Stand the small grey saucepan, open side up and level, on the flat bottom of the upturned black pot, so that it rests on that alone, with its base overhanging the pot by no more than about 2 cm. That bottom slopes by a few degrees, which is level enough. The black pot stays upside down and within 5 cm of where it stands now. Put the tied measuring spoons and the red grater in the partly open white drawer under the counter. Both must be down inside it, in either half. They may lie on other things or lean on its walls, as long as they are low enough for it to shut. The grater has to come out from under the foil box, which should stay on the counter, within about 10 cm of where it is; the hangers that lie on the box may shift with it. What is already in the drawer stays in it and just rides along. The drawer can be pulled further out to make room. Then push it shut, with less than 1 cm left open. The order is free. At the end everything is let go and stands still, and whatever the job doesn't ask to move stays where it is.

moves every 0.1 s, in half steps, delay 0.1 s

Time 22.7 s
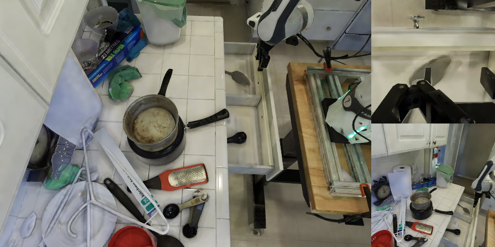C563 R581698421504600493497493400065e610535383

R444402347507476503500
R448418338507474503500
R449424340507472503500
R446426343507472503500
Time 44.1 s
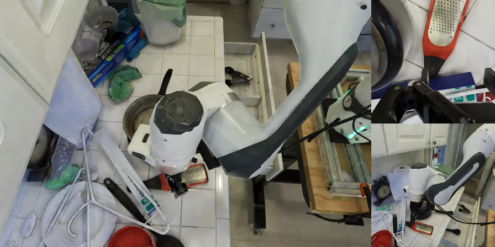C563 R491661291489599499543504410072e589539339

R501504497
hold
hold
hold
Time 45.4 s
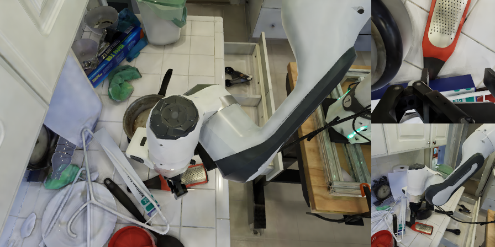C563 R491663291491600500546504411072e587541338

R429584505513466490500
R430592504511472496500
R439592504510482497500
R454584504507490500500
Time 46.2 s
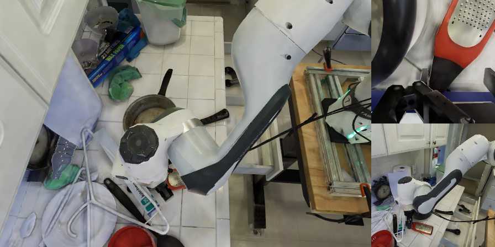C563 R482684292499600504560504420072e573558336

R478542502504496507500
R478530502502496508500
R479518501502496508500
R479510501502498508500
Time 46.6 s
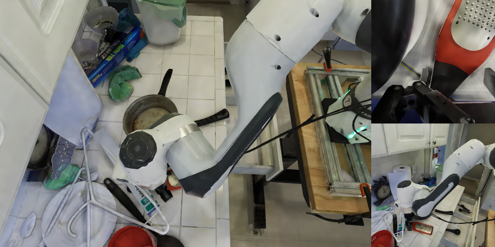C563 R481688292499600504560504420072e571561335

R479506501502498508500
R482506501502496508500
R484506500502496508500
R487506501502498508500
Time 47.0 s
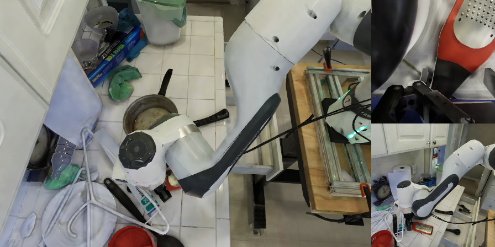C563 R480688292498600504561505421072e571562335

R491506501
R496504500
hold
hold
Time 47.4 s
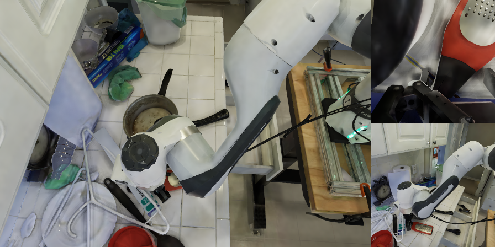C563 R479689292495600505562507422072e571562335

hold
hold
hold
R503498501500500500460
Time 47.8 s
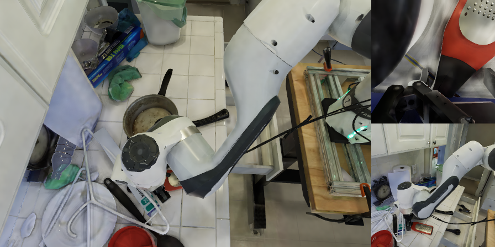C563 R479689292495600505561507421072e571562335

R503498501500500500460
R503498501500500500460
R504500500499500498460
R508496498499498498460
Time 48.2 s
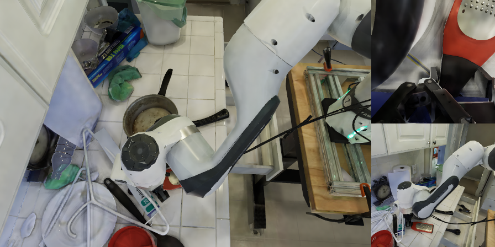C563 R478689292494600505560508421049e571562335

R511496498501498497460
R511498498501498497460
R511498498501498497460
R511498498
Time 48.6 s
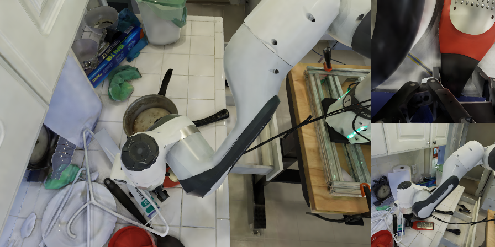C563 R478689292494600505560508421046e571562335

R511498498
R511498498
R511498498
R511498498
R511498498
R509498499
R510498501
R508498502
R507498503
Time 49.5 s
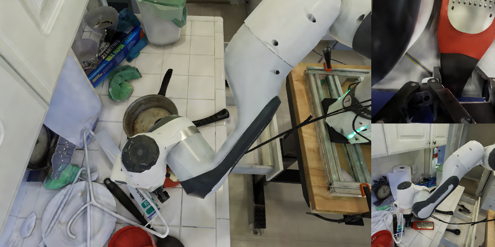C563 R478689292494600506561508421045e571562334

R507498503
R504498502
R504498502
hold
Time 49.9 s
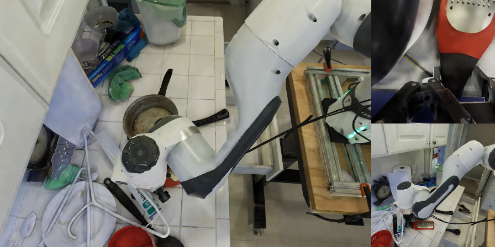C563 R479689292495600506561508421045e571562334

hold
hold
hold
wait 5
R511482507511508484490
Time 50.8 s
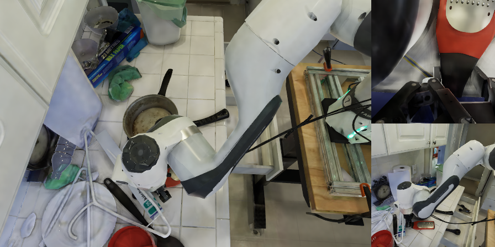C563 R479688292495600506561507421044e571561334

R524466516524516470490
R541458515533542466490
R546458503539564472490
R544476492536584490490
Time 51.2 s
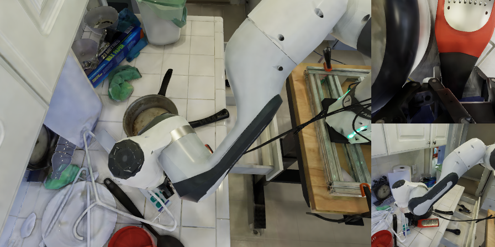C563 R487684297512598516554507416044e571561333

R543494486534594506490
R544510481531602517490
R551512479528604520490
R559512474521606527490
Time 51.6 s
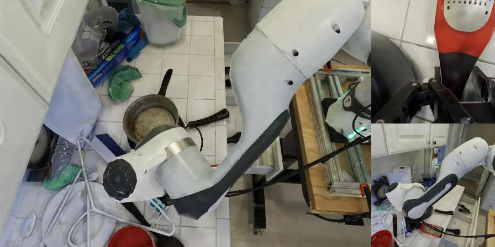C563 R497684294524594524506523403044e574560327

R566510470515604533490
R576492467501596541490
R587474469492586545490
R601436477482566543490
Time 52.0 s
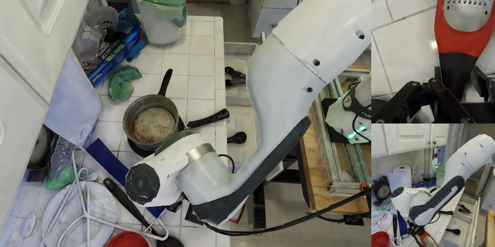C563 R507686288519597516457523413043e580552325

R612402485478548541490
R622390521477540535490
R628392552478536529490
R625416593482534520490
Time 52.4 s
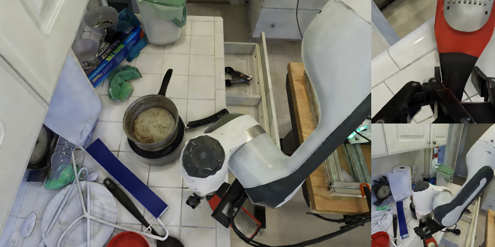C563 R522675288507600503437507422043e596535330

R617436623485534514490
R604452640487532510490
R595460644489530509490
R584464645491528508490
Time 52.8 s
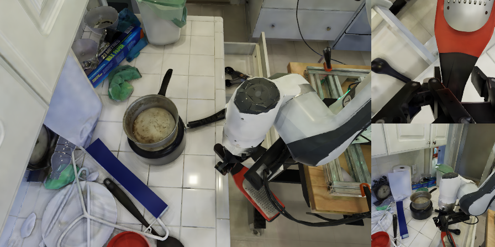C563 R541669308505600497425502434043e616523339

R575464646491528508490
R563468649492526510490
R553470652494526510490
R540476658497526511490
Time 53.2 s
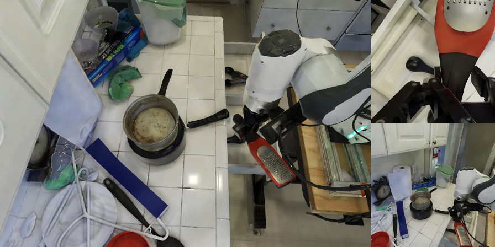C563 R553666328506600494418502443043e630519345

R531482661499526510490
R517488666502524511490
R507494673505522509490
R499500678508520509490
